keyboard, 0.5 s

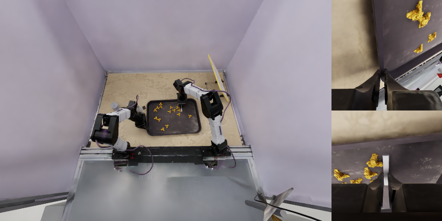R 129 945 521, 4 99 11, 100 -4 -2, 8. L -143 939 336, 52 85 2, 85 -52 6, 8. Camera 962, 0 89 45, 100 0 0

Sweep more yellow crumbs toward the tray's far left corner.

R> a63 f1 w1 j1 x8 L> x8
